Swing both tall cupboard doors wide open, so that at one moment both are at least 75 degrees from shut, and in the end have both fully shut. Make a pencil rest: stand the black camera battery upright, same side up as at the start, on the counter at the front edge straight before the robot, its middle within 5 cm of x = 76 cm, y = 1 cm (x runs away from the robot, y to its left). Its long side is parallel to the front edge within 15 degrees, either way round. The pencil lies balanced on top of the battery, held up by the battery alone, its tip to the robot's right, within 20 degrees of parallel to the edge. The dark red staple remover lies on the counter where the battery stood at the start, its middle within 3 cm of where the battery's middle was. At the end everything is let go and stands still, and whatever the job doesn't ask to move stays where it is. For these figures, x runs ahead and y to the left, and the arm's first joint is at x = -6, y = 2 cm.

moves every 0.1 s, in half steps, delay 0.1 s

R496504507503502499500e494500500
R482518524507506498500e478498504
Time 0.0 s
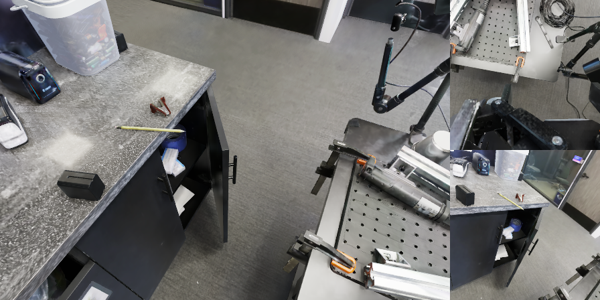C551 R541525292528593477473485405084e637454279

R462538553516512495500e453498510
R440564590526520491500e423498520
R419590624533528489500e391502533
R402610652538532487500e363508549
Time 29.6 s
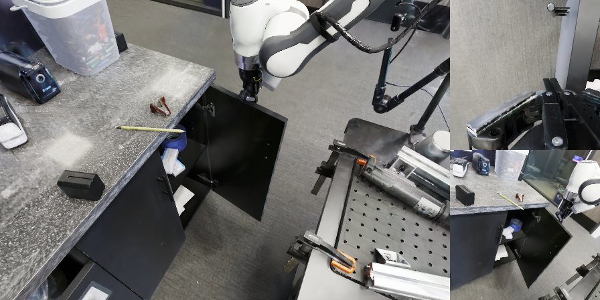C551 R520646412515598516447521418000e596514353

R423510424493508521500
R432512430493508523500
R425514431493508536500
R421514431496506545500
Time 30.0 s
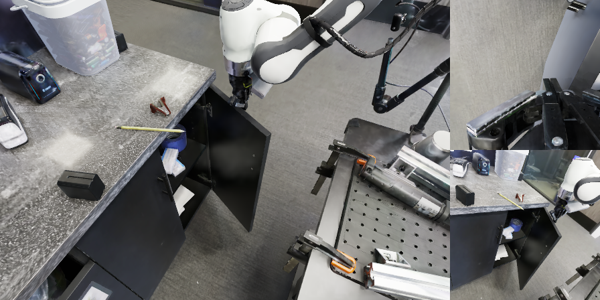C551 R511646405508599515445517418000e594514352

R438514445496506539500
R433512448501504542500
R427510452506504548500
R413508456512498550500
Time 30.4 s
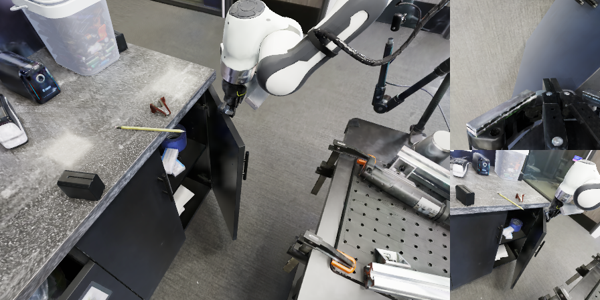C551 R501647399488598516442507419000e594515352

R404508458515494547500
R420508462512494535500
R412512473513492533500
R406514487513490533500
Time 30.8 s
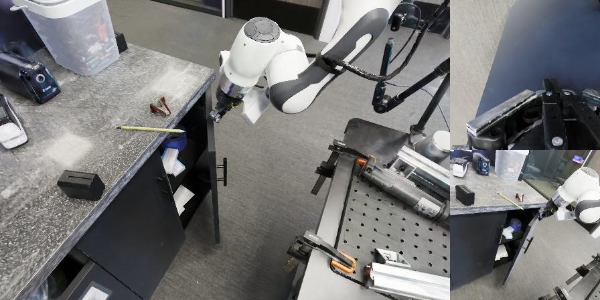C551 R489648395468592523446503416000e589518350

R418514495512492529500
R423524499508492528500
R430528501507494525500
R434530504505494525500
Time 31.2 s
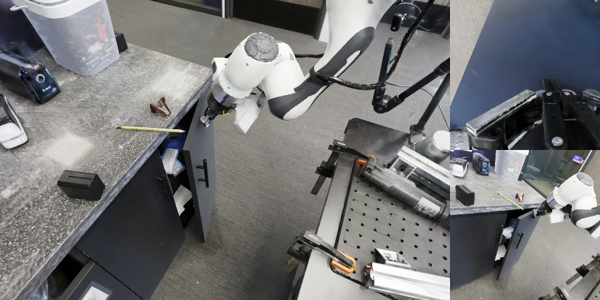C551 R480651395459587527449503414000e583524347

R442526503504496522500
R447522502502496520500
R453518502503496518500
R461518503501496517500
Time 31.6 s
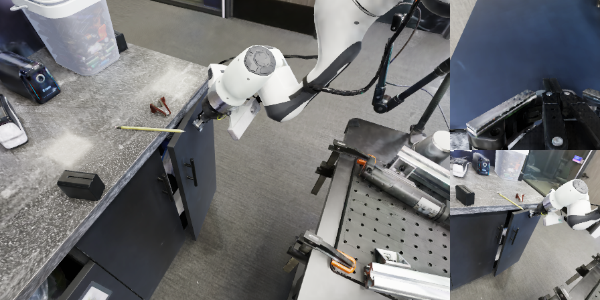C551 R475653396453584529451503413000e580530346

R470518503500498515500
R479518502498498512500
R480518502498498512500
R480514502498498512500
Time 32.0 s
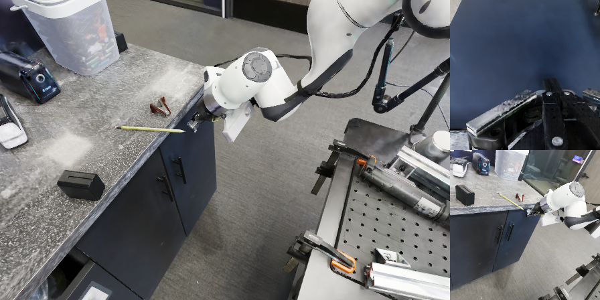C551 R470654397449581530453503412000e578536345

R485512502498498512500
R490512499497498510500
R492508498496500507500
R492506498496500507500
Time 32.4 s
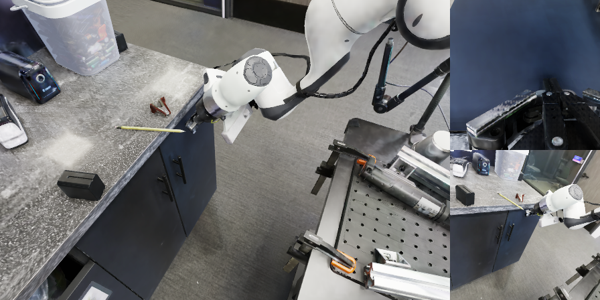C551 R469655397447579530453503412000e578538344

R492504498496500507500
R492502498496500507500
R492502498496500505500
R492502498
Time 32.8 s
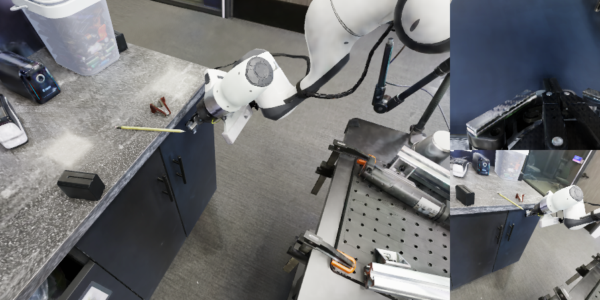C551 R469655397446579529454501411000e578539344

R492500498
R494500500
R494498500
R494498500
